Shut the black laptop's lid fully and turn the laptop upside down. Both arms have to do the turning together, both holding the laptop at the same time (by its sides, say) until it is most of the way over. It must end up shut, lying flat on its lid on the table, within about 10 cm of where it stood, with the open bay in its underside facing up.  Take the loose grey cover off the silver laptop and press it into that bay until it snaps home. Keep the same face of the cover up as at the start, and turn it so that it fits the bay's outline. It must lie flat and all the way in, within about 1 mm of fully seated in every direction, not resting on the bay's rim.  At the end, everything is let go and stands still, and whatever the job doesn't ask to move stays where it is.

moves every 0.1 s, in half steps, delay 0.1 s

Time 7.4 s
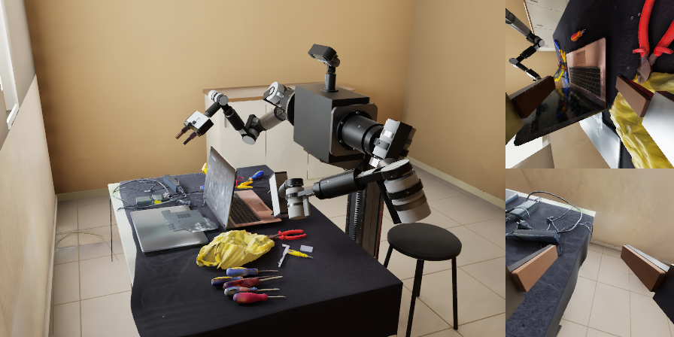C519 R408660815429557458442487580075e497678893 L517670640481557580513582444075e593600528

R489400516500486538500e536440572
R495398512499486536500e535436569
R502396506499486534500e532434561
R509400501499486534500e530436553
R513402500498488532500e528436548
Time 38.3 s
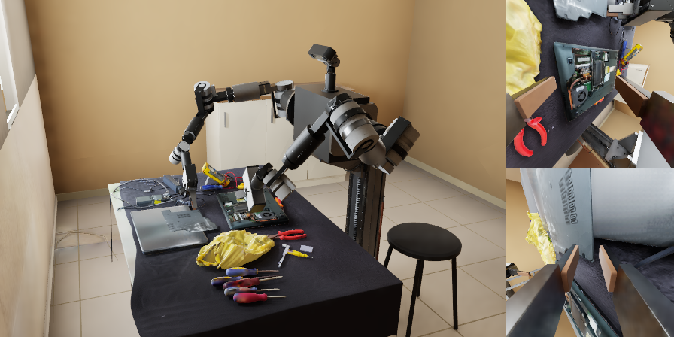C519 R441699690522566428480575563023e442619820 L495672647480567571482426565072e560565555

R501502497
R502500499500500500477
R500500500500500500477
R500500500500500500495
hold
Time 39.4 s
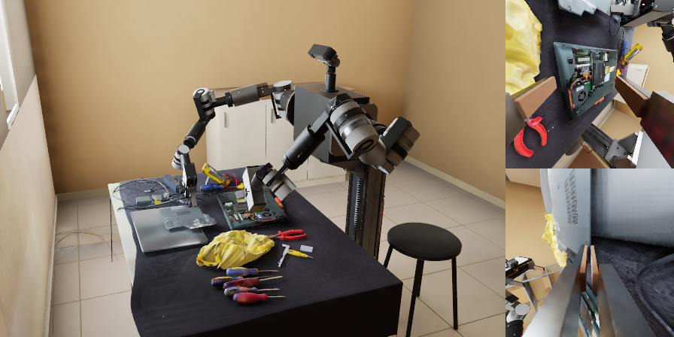C519 R441695689525555420484584552004e442628827 L495672647480567571482426565072e560565555

R498472501498500501497e499500511
R498472501496500499497e501506510
R500472500
R500474500
R499474498498498501497
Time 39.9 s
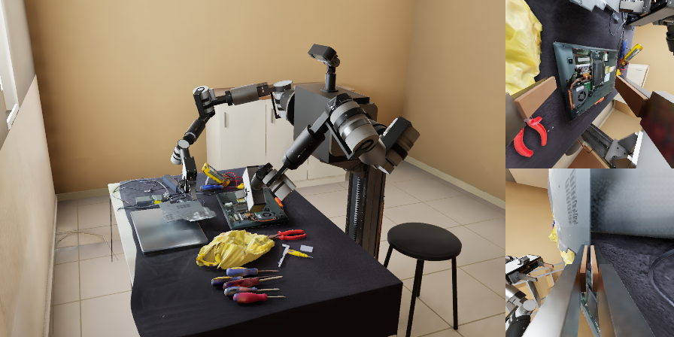C519 R441688689525553419485585550004e442626829 L495672647480567571482426565072e560565555

R500472500
R498472501496500499497
R498472501e499498511
R500472500
R499472498
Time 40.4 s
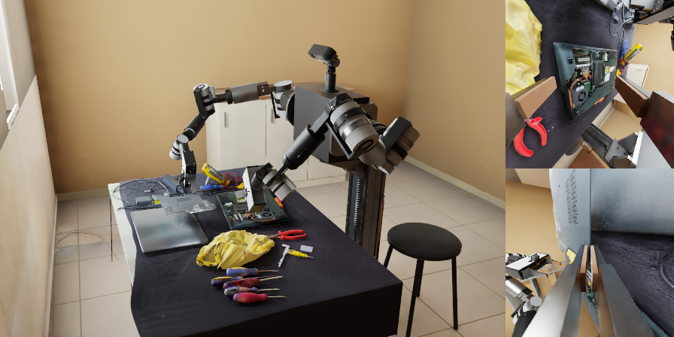C519 R441681689526551418485586549004e442624830 L495672647480567571482426565072e560565555

R500486500
hold
hold
hold
R505498496498500501497e501502502
R520500491e499498498
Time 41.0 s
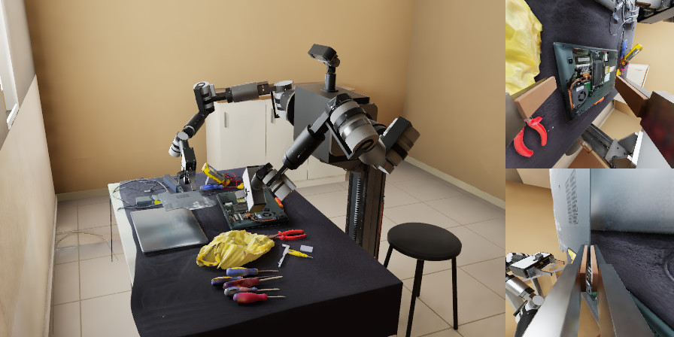C519 R442678689526550418485586548004e441622830 L495672647480567571482426565072e560565555

R541502484497500503497e500490494
R563500480e498482488
R580502480497498505497e499476484
R592504485497500505497e498470482
R605506493497500503497e500468479
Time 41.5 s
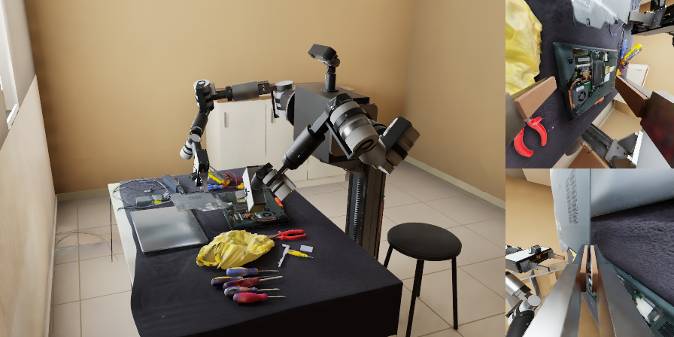C519 R457678684523549416483587546003e441618828 L495672647480567571482426565072e560565555

R609508505e500464479
R609510517498502501498e501462477
R604510529e501460479
R598514542501502497498e503462478
R586510550501506497498e503460478
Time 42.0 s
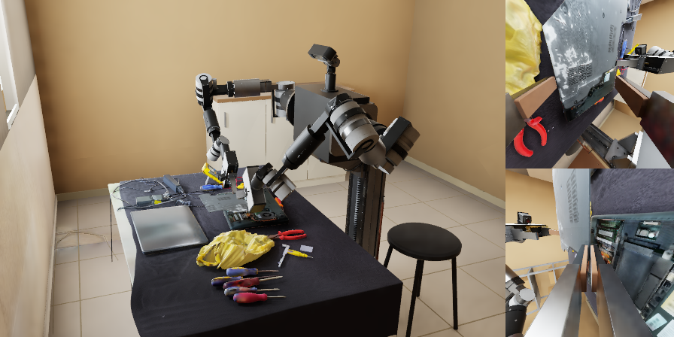C519 R485680688521547414484588544003e441608822 L495672647480567571482426565072e560565555

R575508556502506499498e504462480
R563508557504504499498e505466482
R550508555504504499498e505470484
R534502546502506499498e504476486
R526504536504504499498e503484491
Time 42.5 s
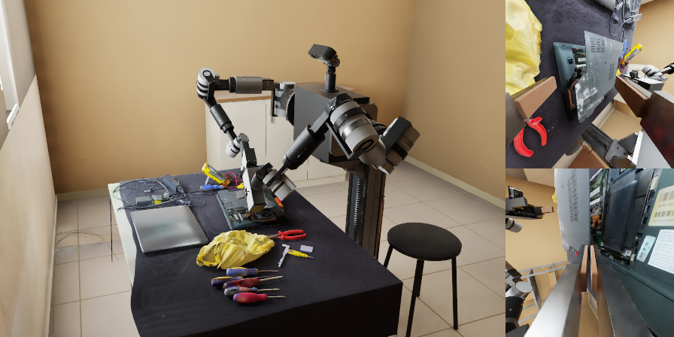C519 R502682702516548414488588547003e442599817 L495672647480567571482426565072e560565555

R515502520e503490495
R504500507e501496497
hold
hold
hold
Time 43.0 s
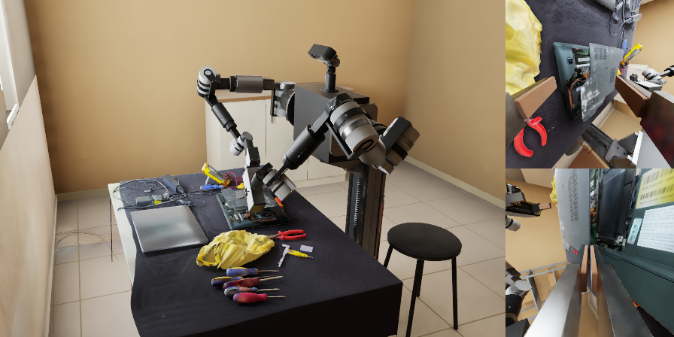C519 R504682706515549414489587548003e443596816 L495672647480567571482426565072e560565555

hold
R501508502
R501514504
R503516503e505490477
R503516503e507480470
R503514503503498503498
R501512502
